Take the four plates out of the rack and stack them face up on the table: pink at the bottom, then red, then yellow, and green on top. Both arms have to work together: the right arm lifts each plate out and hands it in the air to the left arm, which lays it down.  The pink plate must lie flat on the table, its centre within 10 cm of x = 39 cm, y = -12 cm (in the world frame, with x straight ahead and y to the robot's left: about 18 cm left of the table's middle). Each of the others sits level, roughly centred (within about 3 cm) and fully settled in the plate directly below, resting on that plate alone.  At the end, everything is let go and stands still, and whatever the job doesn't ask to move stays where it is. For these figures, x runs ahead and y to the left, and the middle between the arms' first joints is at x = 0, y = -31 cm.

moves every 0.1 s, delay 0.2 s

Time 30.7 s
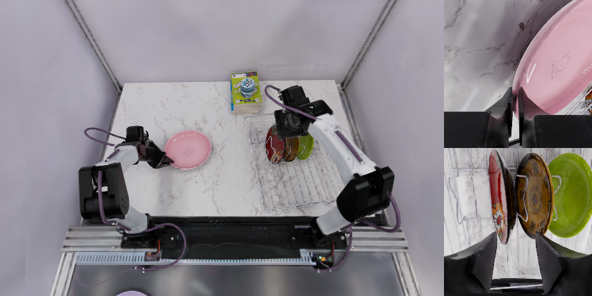C560 R550696377507590543599487509045 L438730370536585539560447560006

R493533515503501503500 L498506510505500502496
R494533513502501502500 L498506506504500502496
R494531511 L498504505503500501496
R496521507 L498503503502500501514
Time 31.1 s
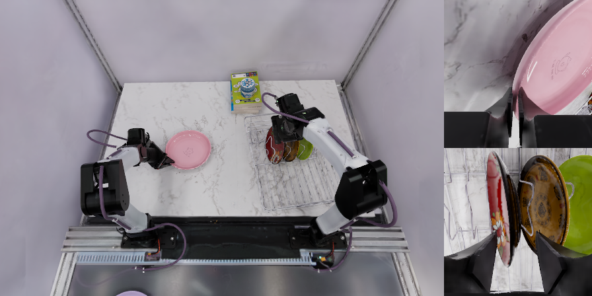C560 R549706379507590543599488509045 L438732372536584542560445558006

R497512504 L498502502501500501512
R498508501 L498500500501500501510
R499508499 L497500498
R499508498 L496496495
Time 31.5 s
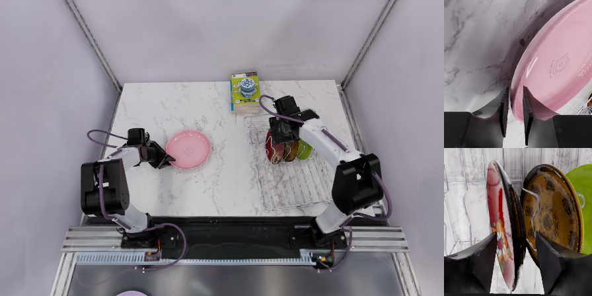C560 R548711382507590544599488509045 L438732373536583543560444557017

R499508497 L495492493
R499507497500500501460 L494483488
R499504498500500501460 L494474484500501499500
R499501499500500501470 L499464483502501495517
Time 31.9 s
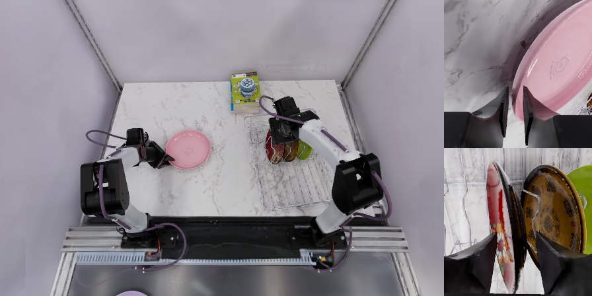C560 R548712382507590544599488509038 L437732373536583544560444557017

R503503498499500499488 L505458483504500490517
R503502499499500499488 L516456486505500484535
R503502499499500499488 L525455488507500479523
R507502498 L531456489506499475516
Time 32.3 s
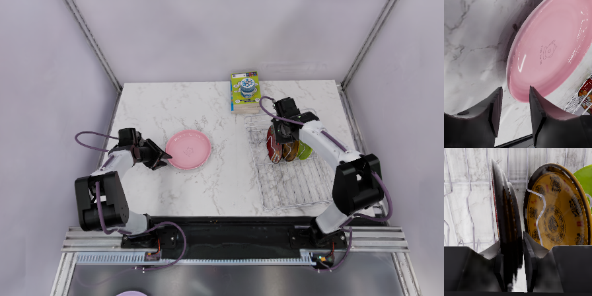C560 R547712382505589544599490509013 L436722370539578548557438555037

R510502498 L533457488506498473500
R510502498 L524470491503498479500
R515502497 L524468494505498478500
R520501497 L525464496506498477500
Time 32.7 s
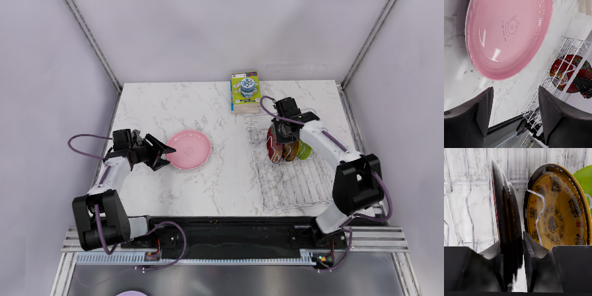C560 R548713382504590544599491509013 L442709367553565555543424548056

R520501497500500496490 L520472496505498481500
R522501496500500495490 L522465497507498480500
R521501495499499494490 L523463499507498479500
R519501495499499494490 L522470498506499482500
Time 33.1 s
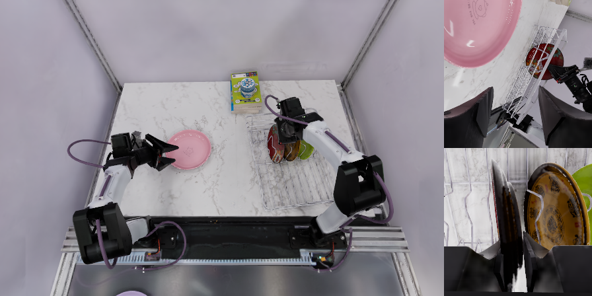C560 R550713382502590544600494508013 L446701366562551560527415545056

R517501495499499494490 L522469498506500483500
R515501494499499494490 L519470499506499484500
R514501494499499494490 L517473498505499485500
R513501494498499494490 L516475498505499487500
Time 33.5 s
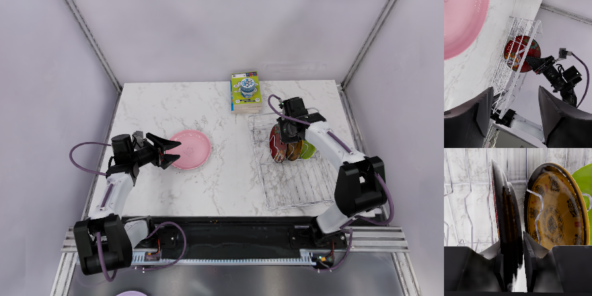C560 R552713382501589545600495508013 L451693365568537564512409540056

R513501494498499494490 L512480499504500490500
R511501494498499494490 L510483500504500491500
R509501494498500495490 L509486499503500492500
R506501494498500496490 L509487498503500493500
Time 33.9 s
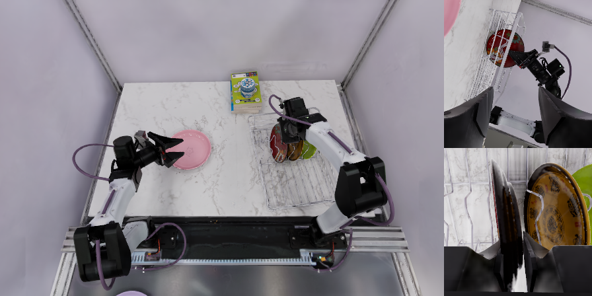C560 R552713382502589545599494509013 L454687365571526566501407536056

R504501494498501497490 L510486498503500493500
R503501494498501497490 L509486498503500494500
R503501495498501497490 L508487498503499494500
R503501495498501497490 L506491499502499496500
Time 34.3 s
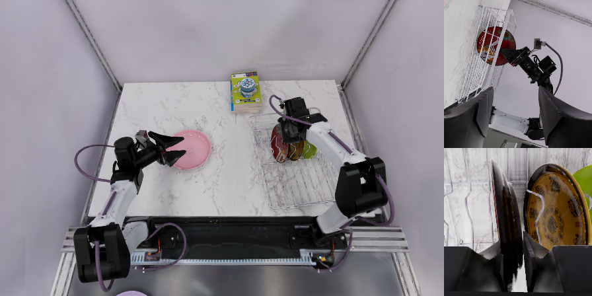C560 R553713382502589545599492510013 L456685365572521566495406534056

R503501495498501497490 L504494499502499497500
R503501495498501497490 L503496501
R503501495498501497490 L502498500
R503501495498501497490 L502499500
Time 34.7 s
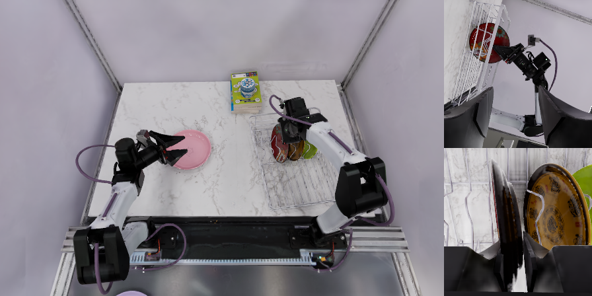C560 R553713382502589545599492510013 L457682364573517566492406532056

R503501495498501497490 L502500500
R501501496
R500501497
R500501498 L499499502
